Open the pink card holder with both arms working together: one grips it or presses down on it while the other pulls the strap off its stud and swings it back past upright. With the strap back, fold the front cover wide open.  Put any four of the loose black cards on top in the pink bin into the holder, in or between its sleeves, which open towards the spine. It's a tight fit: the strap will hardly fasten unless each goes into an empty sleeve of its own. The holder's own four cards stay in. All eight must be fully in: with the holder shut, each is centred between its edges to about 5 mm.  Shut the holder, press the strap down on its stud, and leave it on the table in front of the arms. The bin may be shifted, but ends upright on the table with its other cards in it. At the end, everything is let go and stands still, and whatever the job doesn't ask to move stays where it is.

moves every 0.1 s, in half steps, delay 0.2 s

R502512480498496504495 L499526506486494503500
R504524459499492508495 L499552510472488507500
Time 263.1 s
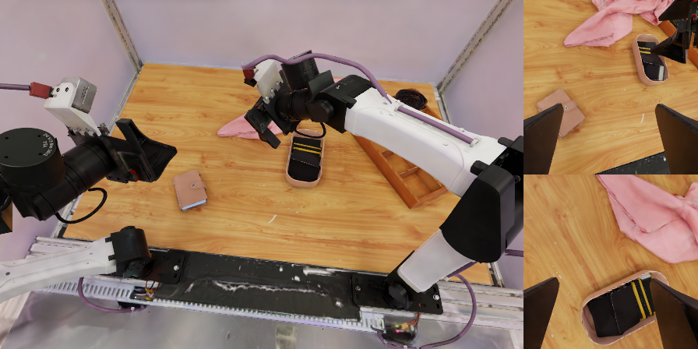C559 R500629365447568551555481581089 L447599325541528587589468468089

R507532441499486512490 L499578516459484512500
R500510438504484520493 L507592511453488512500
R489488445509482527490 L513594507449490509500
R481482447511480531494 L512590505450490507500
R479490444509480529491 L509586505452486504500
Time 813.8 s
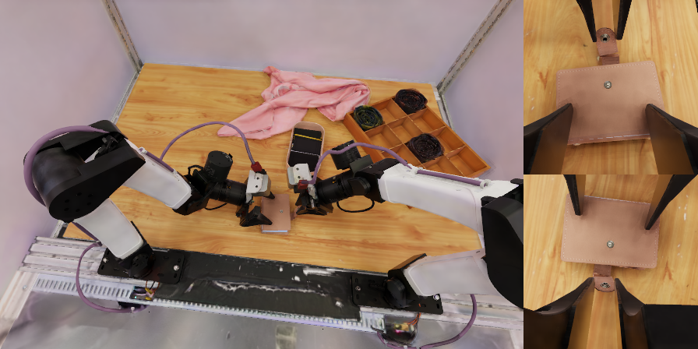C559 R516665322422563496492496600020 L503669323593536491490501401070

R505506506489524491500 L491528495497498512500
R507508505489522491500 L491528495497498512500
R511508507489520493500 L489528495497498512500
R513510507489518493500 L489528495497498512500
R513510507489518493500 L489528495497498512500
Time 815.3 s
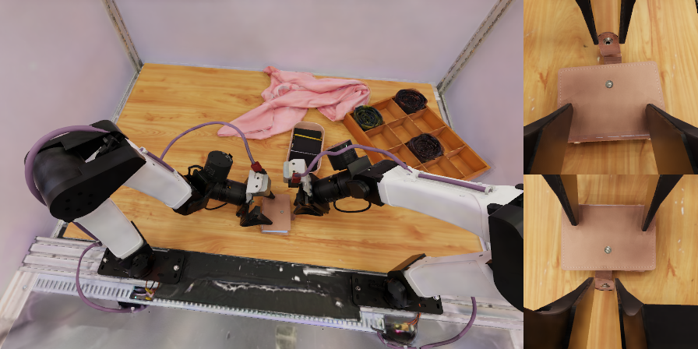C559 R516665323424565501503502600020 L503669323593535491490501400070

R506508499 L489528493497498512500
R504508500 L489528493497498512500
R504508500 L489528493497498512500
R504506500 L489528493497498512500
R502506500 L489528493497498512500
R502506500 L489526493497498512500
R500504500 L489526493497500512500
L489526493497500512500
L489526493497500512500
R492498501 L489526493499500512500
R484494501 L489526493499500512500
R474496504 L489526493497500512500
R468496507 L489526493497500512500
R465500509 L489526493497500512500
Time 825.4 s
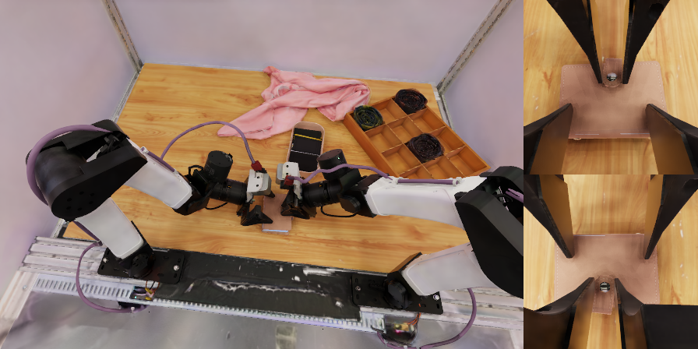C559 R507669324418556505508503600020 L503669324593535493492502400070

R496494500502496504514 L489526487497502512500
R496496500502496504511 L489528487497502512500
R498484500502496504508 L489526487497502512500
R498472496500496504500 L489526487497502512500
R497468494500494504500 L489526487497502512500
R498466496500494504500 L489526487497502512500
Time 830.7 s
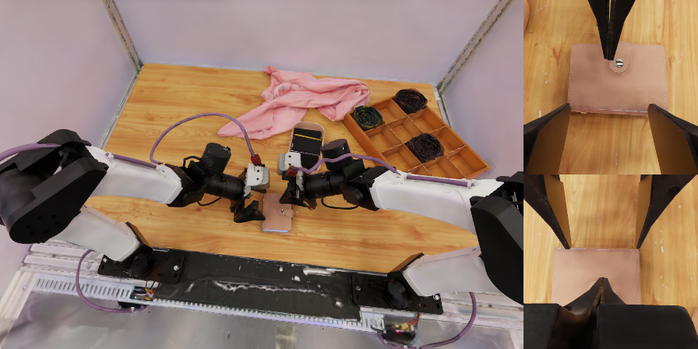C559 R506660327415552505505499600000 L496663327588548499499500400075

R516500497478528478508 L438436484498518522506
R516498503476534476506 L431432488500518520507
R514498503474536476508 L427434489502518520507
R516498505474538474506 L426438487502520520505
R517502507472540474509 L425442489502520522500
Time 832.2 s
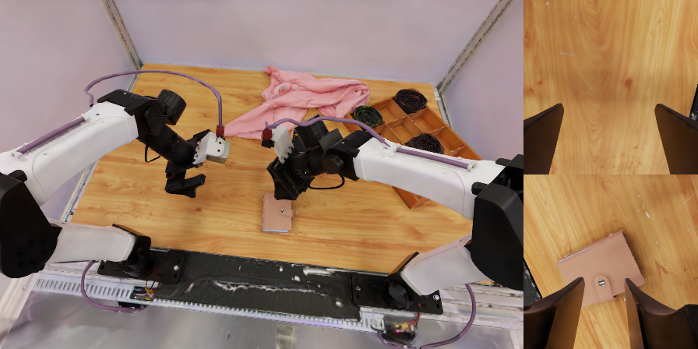C559 R505657333441579514552524582043 L456649335550587495495498400088

R523522514462554459509 L532466499504508482500
R527526512462554459515 L532468499504508482500
R527526508462554459509 L530474495503506484500
R529526505462554459515 L523482490499506486500
R528526503462554457509 L517488490499504488500
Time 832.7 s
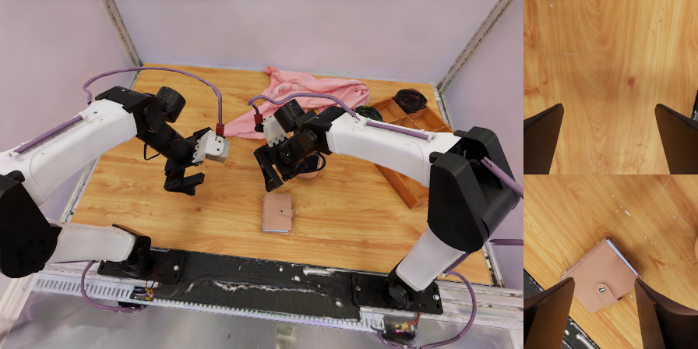C559 R503659339458590511575528560064 L457647336552585496493500400088

R530524503462552457515 L510492495499502492500
R532526501462552457509 L506496497
R536524497462552457513
R537522493462550457507
R539516486470542463505
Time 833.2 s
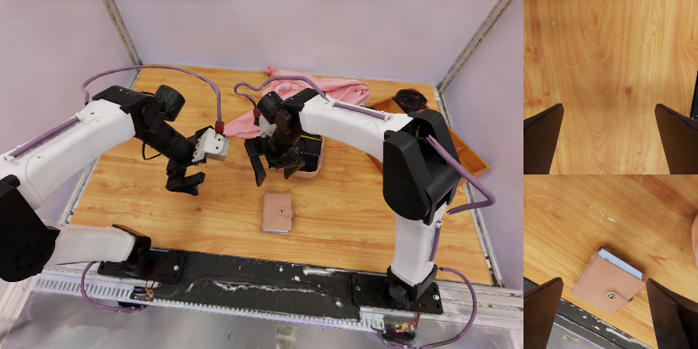C559 R501663344475597501591523535083 L459645335556582495491500400088

R541514486470542463500
R545512486468544461500
R541508490473538464500
R541514488470540463500
R545514482466542459500
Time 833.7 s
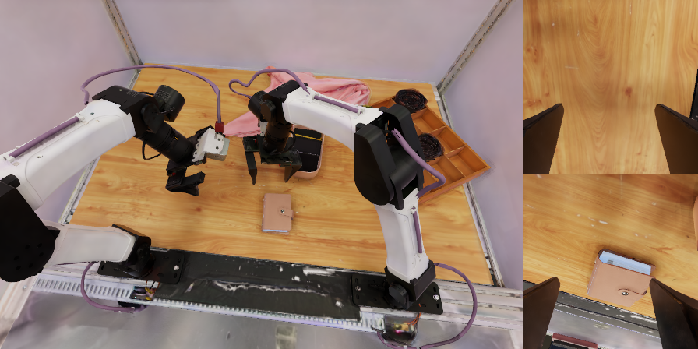C559 R500666345485598490598516513088 L459645335556582495491500400088

R543506482473534464500
R543504482479526470500
R546498476486516475500
R540492480490512479500
R537494485492510481500
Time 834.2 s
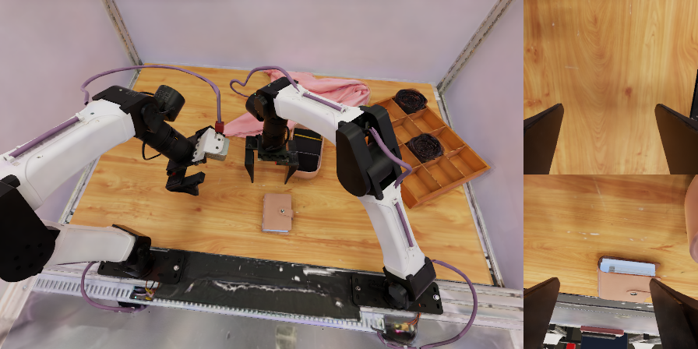C559 R501669345493598481600507498088 L459645335556582495491500400088

R537494485492508483500
R533494487493506485500
R525496490495504488500
R517496492497502492500
R508498495
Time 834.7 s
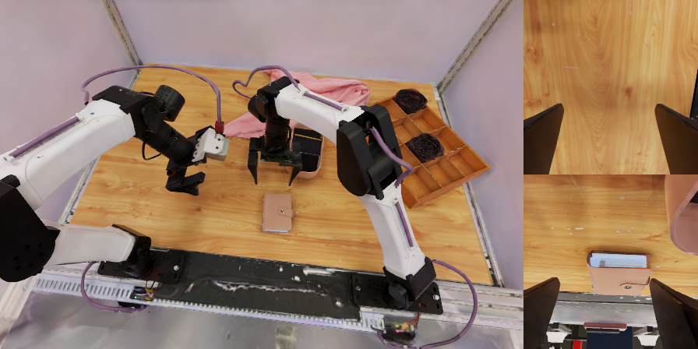C559 R505668344498598478600500494088 L459645335556582495491500400088

R502498496
hold
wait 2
R498460498
R498418500
R512376501514500501500
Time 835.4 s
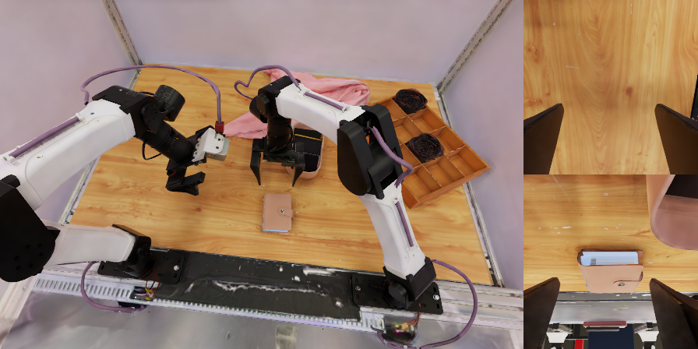C559 R506668343501597477600498494088 L459645335556583495491500400088

R524348504530500501500
R556350495540500498500
R574350495546500498500
R580382497546500496500
R574414499544500494500
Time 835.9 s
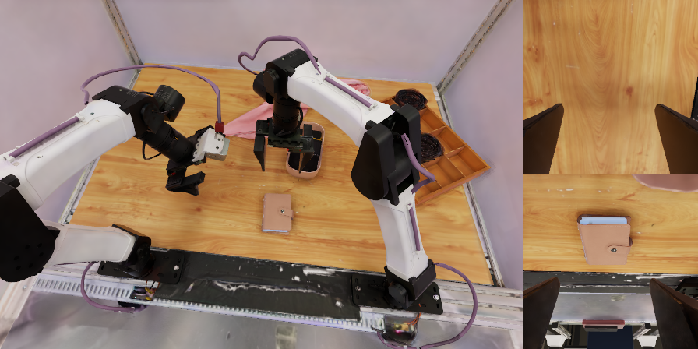C559 R511643343499600493600500494088 L459645335556583495491500400088

R551460509529500491500
R526488518520498494500
R504504526512498497500
R498510522508498499500
R494508523508498499500
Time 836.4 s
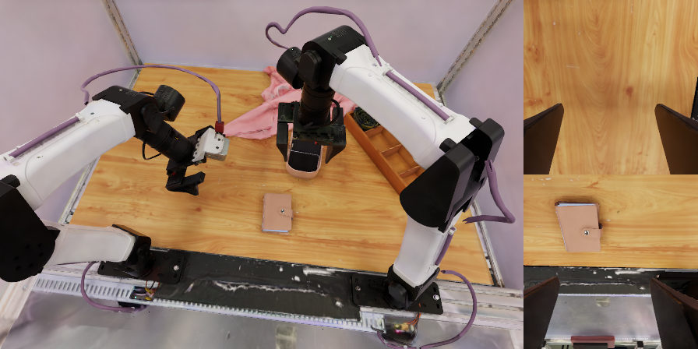C559 R521631340503600508600498493088 L459645335556583495491500400088

R494508521506498501500
R494506519506498501500
R495506514
R497506510
R498506504
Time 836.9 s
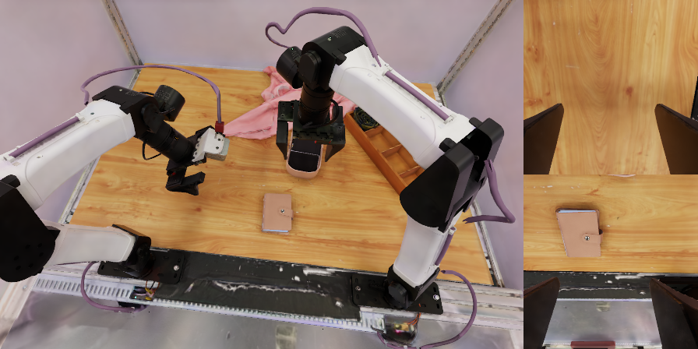C559 R521632342502599512600499493088 L459645335556583495491500400088

R500506500
R500506498
R500504498
hold
hold
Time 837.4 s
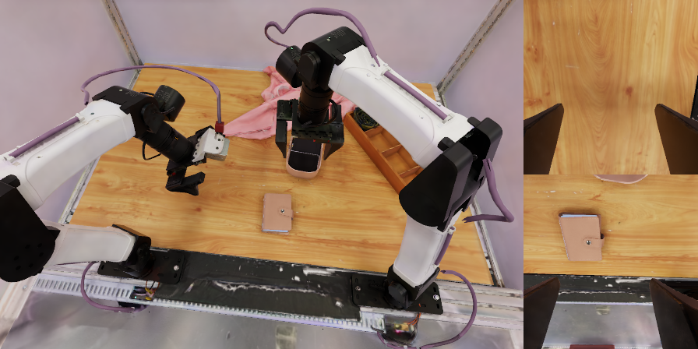C559 R521632343502599512600499494088 L459645335556583495491500400088

hold
hold
hold
hold
hold
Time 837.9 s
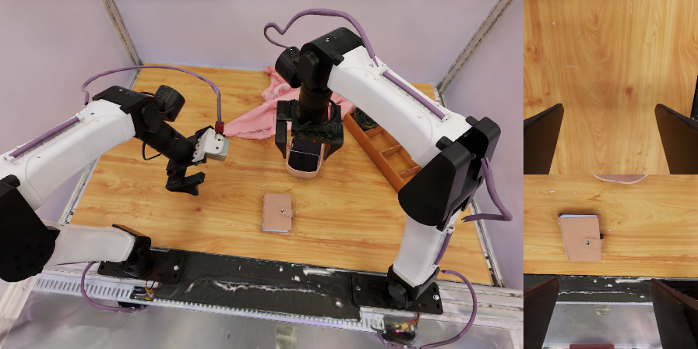C559 R521633343502599512600498494088 L459645335556583495491500400088

hold
hold
hold
hold
hold
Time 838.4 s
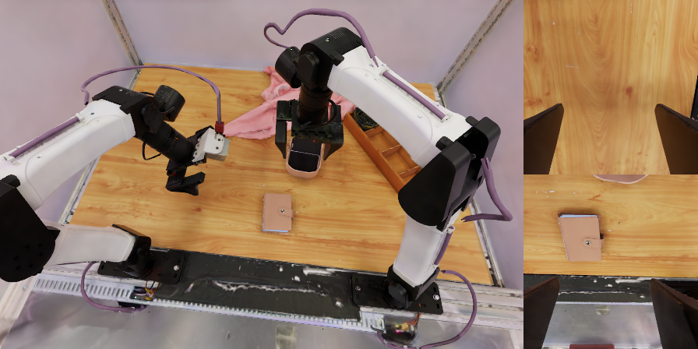C559 R521633343502599512600498494088 L459645335556583495491500400088

hold
hold
hold
hold
hold
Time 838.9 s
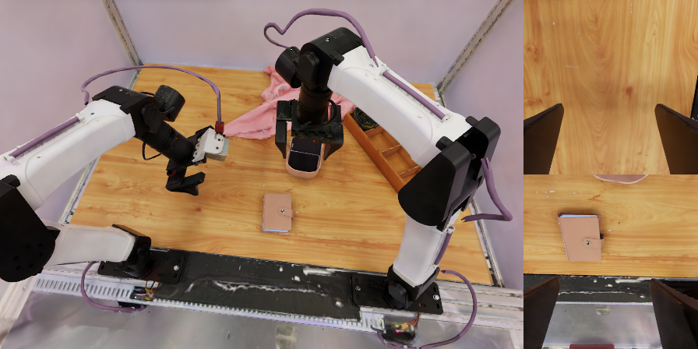C559 R521633343502599512600498494088 L459645335556583495491500400088

done
